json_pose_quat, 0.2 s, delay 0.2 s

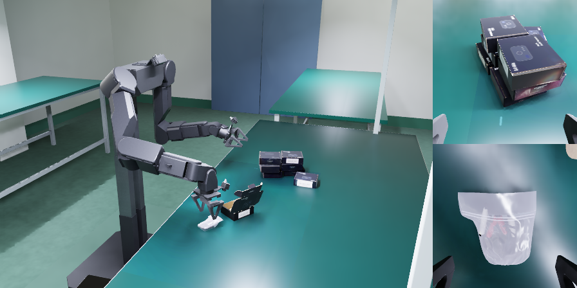R 487 -377 59, 5 -4 -100, 83 -55 7, 87. L 446 234 143, 94 0 -35, 0 -100 0, 99. Camera 998 -1660 851, -33 88 -34, 94 35 0
{"right": {"position": [0.487, -0.377, 0.059], "rotation": [0.030, 0.880, 0.474, 0.013], "gripper": 0.087}, "left": {"position": [0.446, 0.234, 0.143], "rotation": [0.001, -0.821, -0.001, -0.571], "gripper": 0.099}}

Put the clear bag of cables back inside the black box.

{"right": {"position": [0.487, -0.378, 0.052], "rotation": [0.032, 0.878, 0.478, 0.016], "gripper": 0.088}}
